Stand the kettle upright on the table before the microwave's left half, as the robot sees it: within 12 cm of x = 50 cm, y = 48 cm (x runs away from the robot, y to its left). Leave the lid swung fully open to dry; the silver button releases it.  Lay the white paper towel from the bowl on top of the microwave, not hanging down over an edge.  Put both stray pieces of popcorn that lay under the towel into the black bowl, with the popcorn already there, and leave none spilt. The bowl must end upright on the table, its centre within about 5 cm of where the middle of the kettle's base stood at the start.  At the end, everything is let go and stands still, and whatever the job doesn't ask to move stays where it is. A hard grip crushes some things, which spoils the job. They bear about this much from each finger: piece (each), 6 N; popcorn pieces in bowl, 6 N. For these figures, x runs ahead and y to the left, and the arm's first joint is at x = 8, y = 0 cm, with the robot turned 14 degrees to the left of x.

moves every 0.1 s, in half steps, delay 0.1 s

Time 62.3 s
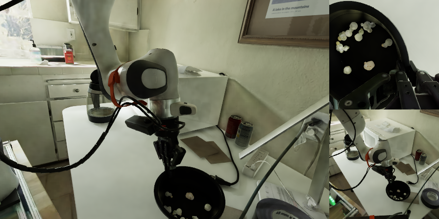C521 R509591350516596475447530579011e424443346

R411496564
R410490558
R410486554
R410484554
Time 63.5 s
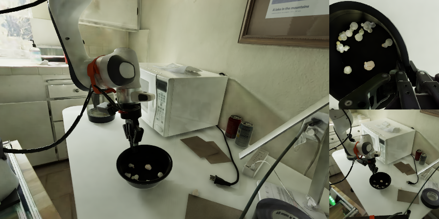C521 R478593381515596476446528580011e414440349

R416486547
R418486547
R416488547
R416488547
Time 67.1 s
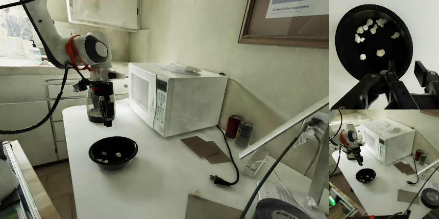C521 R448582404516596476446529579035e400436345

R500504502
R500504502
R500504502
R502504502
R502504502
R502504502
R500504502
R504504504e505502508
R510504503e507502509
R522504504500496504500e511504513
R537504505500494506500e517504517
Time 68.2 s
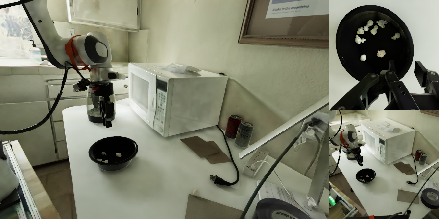C521 R448583403516596475446529579035e400436345

R553506508501490510500e524508522
R567510509501486512500e532510527
R581512505503484514500e541512531
R593516502503482514500e547514534
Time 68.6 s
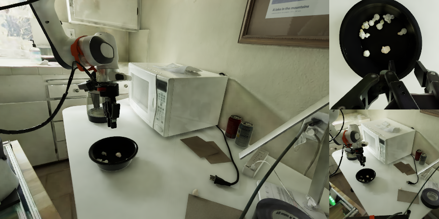C521 R454583402512596476441527576035e402436346

R602520500505480516500e555518534
R612522495507478515500e561520533
R619524488509476515500e569522528
R627526482511476515500e572526524
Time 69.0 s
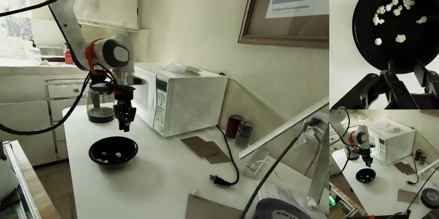C521 R467584399506597478432520571035e408438349

R630528475513474513500e578528520
R632530469513474513500e579530514
R633532461515472511500e581534507
R633534453515472509500e582534501
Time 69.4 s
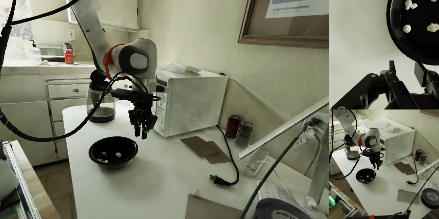C521 R485587392500599483423511563035e418441350

R632534445514472505500e582536495
R629534439514474503500e579538489
R623532436516474503500e575538484
R617532432516476501500e571538480
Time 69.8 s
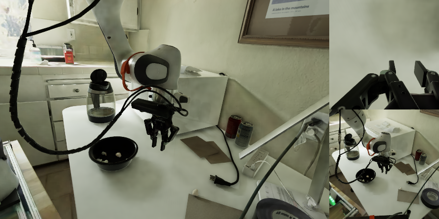C521 R503591381497599489415503553035e428445348

R609530431514476499500e566536476
R599528432512478497500e560534475
R589526438512480495500e554532473
R578524445510484495500e546530476
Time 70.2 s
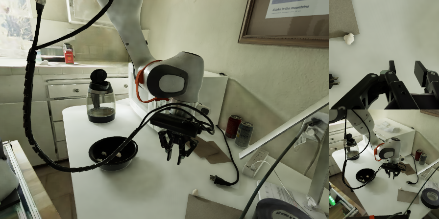C521 R516594368497600495410499543035e436449345

R567520456507486493500e538526479
R556518467505488494500e531522483
R543512482505492494500e523516490
R530508498504494496500e516512497
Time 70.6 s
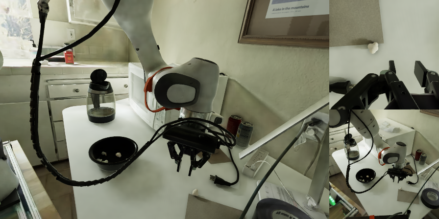C521 R524597359498600498407498537035e441452341

R523506506504496496500
R519504508
R517504509
R516504505
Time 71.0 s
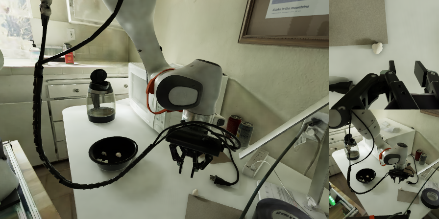C521 R525597359498600499407498536035e442453341

R514504503
R510504501
R506502502
hold
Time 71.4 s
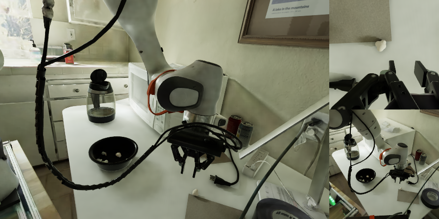C521 R527598360499600500406499535035e442453341

hold
hold
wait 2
R512510481500488496500
R527520462498476494500
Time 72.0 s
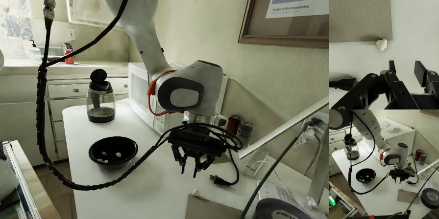C521 R527598360500600500406500535035e443454340

R534536451497470492500
R536546449495468492500
R527556464496476494500
R518560478496484496500
